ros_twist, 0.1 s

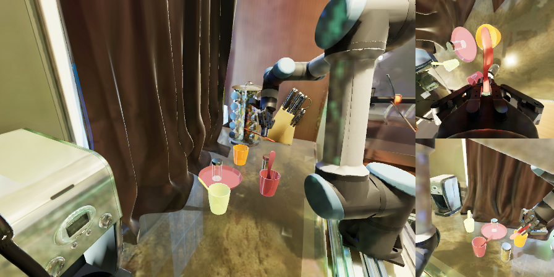R 391 -253 179, -10 53 -84, -33 -82 -47, 12. Camera 213 622 504, 44 -81 -39, -88 -48 1

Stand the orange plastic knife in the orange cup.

twist: {linear: {x: 0.027, y: 0.056, z: -0.007}, angular: {x: 0.46, y: 0.17, z: -0.54}}
gripper: {position: 0.000}
